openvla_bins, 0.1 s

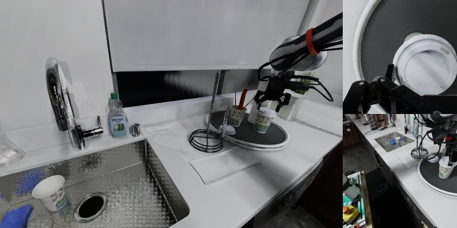R 516 -18 719, -4 90 44, -97 -13 20, 88. Camera 406, 5 -91 -42

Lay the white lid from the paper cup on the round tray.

128 128 128 128 128 128 255
